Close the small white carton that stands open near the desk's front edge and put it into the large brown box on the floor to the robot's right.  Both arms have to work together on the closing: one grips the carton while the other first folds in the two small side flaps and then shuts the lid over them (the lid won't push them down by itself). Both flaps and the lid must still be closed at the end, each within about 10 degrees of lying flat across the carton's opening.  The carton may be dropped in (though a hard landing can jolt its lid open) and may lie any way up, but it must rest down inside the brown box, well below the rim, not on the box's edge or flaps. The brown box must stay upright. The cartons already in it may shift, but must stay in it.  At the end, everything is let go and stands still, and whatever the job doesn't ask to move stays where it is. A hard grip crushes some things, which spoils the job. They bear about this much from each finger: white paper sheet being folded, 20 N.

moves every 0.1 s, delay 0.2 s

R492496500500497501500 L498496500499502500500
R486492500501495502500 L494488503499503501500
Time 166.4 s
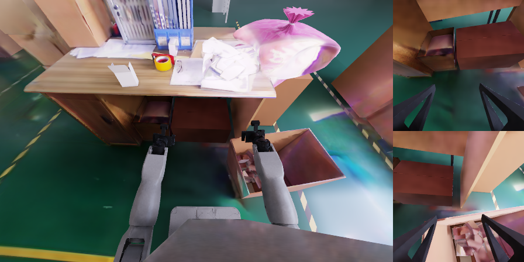C557 R591678366509560580599488498089e579650215 L448686364495564577599514495089e450650213 E500558

R465481501502488504500 L488476504498507502491
R452473502503483506500 L483464505498510503491
R442466502504479507500 L476450507497514505483
R440462504505478507500 L471441509496517506488
R438460505505478507500 L469434509494520507482e411468530
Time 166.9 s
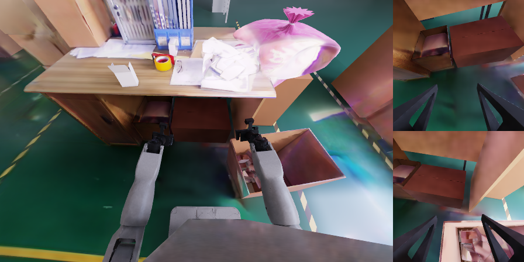C557 R574671367490557581599494516089e581650215 L447681363504569573597513482078e440648215 E500558

R438459506505478507500 L469428508493523507489e400455535
R437459506505478507500 L466420508491526508483e390440541
R437459505505478507500 L462411508490529508490e382423546
R438458505506478507500 L458402507489532509485e377405551
R437459506506477508500 L454393506487535510491e376388555
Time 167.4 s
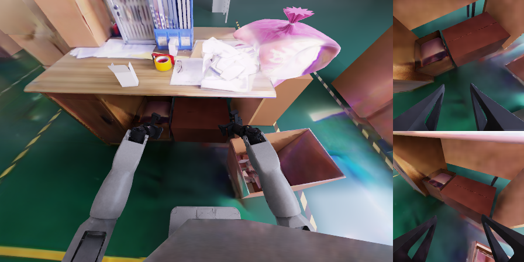C557 R541654369452548573585504553089e588648225 L440664365517574565590516459049e415639223 E500558

R438460507505477508500 L450384505486538511485e377373559
R438459507504478507500 L445376504484540512491e383361561
R437457507505478507500 L439368503483542513487e392353562
R436457507505478508500 L432360502482544514492e404350563
R434457506505478509500 L425354500481545514488e418353563
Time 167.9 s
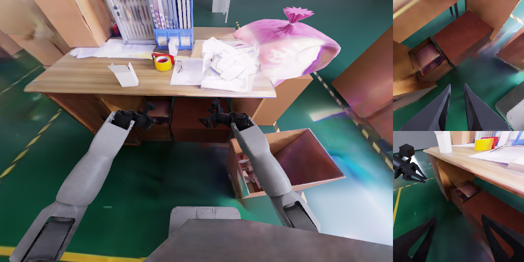C557 R508636371421536550556507583089e587644244 L437647367530579554576515436025e393623235 E500558

R435457505505478508500 L420348497480546515493e432357564
R460470505503486505500 L423364493482540514495e442371552
R460470505503487505495 L418358491481541515500e452374554
R473481502502490505495 L420371490483535514500e458385544
R462480503502487504500 L416363489482538515500e466387549
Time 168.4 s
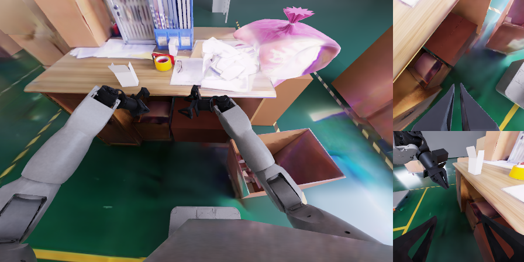C557 R479619373405523522524505597088e577636266 L434628370539584538554512417012e380604248 E500558

R471479500502490504500 L421377488484533514500e470396540
R460474502502488505500 L421377488484533514494e476400541
R451466500503483507500 L421376488484533514494e480400541
R458473504502486505500 L425384488485530513493e482402536
R469474502503490504500 L429391488486527512500e483404530
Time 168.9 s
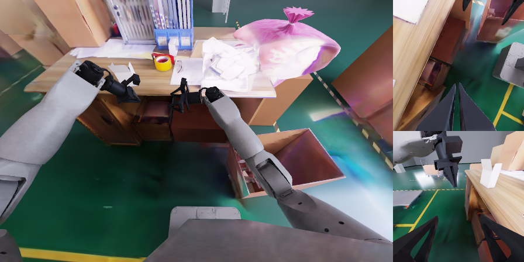C557 R464612373401517503504503600084e568628277 L428613371542588523535508407004e375589257 E500558

R486485500501495503500e494488512 L434402487488523511500e485414524
R497497501e503496505 L439412488490520510500e486424519
R504505501 L444421489492516509500e488434514
R505503501 L451430490493513508500e490444511
R503501500 L458441491495509506500e492454507
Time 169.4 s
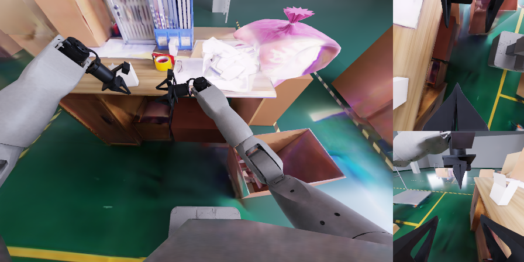C557 R452603373401512491490499600084e559620287 L420600371539591510519503402000e372576264 E500558

L466452493497507505500e493465504
L475462496499504503500e495475502
L484474500e497485500
L494485502
L499495500
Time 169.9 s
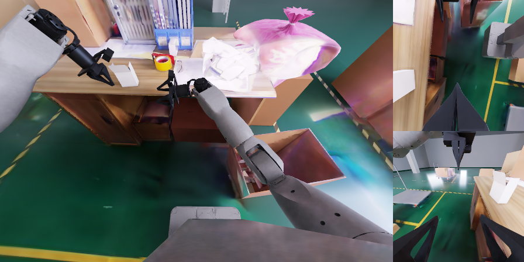C557 R452604373401512491491500600084e560620286 L410586369534594501509498400000e371565266 E500558

L500498500
L500496500
L500496501
L499496501
L500497500
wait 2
B504502500
B509505500
B513507500
B516509500
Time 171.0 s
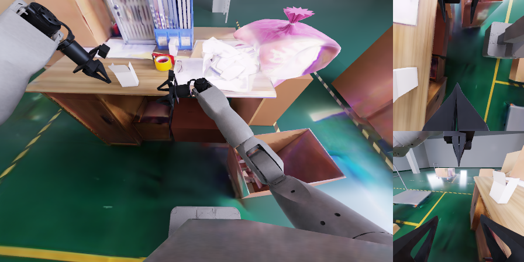C557 R452604373401512491491500600084e560620287 L409584369534594502509499400000e370563267 E500558

B517510500
B518510500
B518510500
B518510500
B518510500
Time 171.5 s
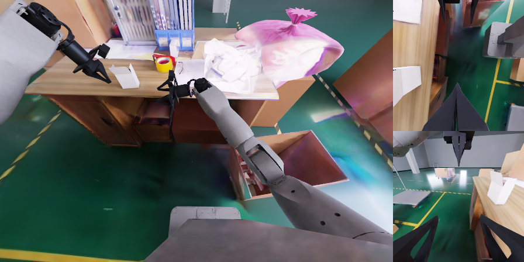C557 R449603373401512490490500599084e558619287 L405583368534594502510499401000e368562265 E500558

B517510500
B517510500
B517510500
B517510500
B518510500
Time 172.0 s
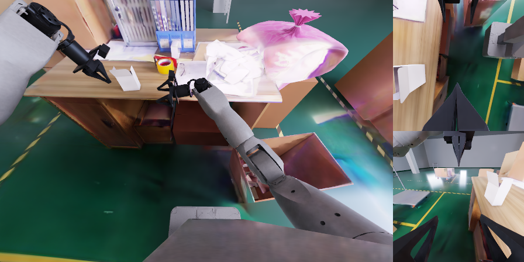C557 R454606376401512491491500600084e561622289 L410586372534594502509499400000e371565269 E500558

B518510500
B518510500
B518510500
B517510500
B517510500
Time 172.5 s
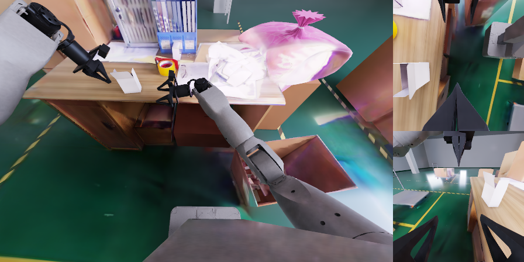C558 R452606368401512490490500600084e560622282 L408586364534594502510499400000e370565261 E500558

B517510500
B517510500
B518510500
B518510500
B518510500
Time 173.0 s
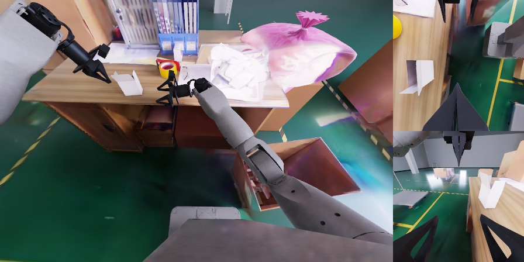C558 R453608371401512491491500600084e561624284 L409588366534594502510499400000e371567264 E500558

B518510500
B517510500
B517510500
B517510500
B517510500
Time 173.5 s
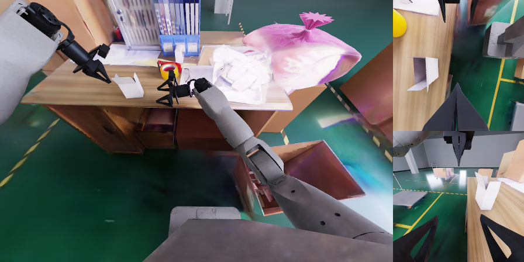C557 R448608370401512490490500600084e556624283 L405588365534594502510499400000e366567263 E500558

B518510500
B518510500
B518510500
B518510500
B517510500
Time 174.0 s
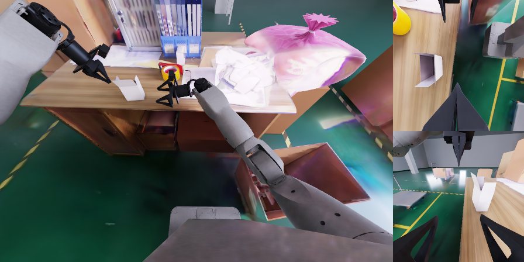C557 R451607371401512490490500599084e560623285 L408587366534594502511499401000e370566263 E500558

B517510499
B517510500
B517510500
B518510500
B518510500
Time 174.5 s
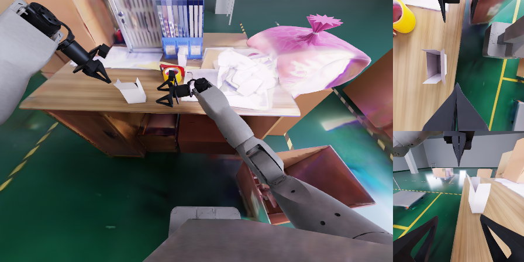C557 R451603369401512490490500600084e559619283 L407583365534594502510499401000e369562262 E500558

B518510500
B518510500
B517510500
B517510500
B517510500
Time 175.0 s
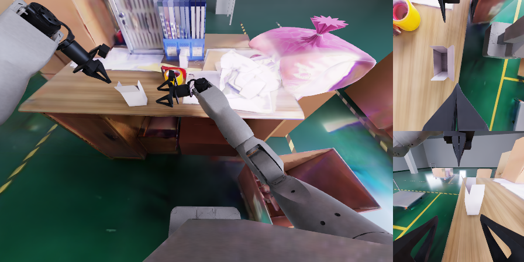C557 R451604371401512491491500600084e558620284 L407584366534594502510499400000e368563263 E500558

B517510500
B518510500
B518510500
B518510500
B518510500
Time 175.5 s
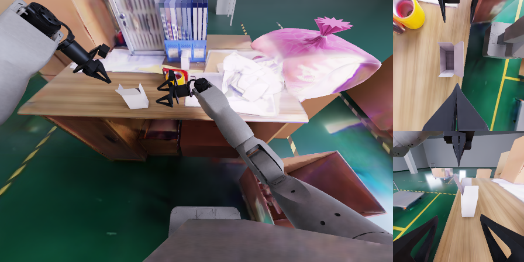C557 R453607370401512490490500600084e561623283 L409587365534594502510499400000e371566262 E500558

B517510500
B517510500
B513507500
B509505500
B505503500
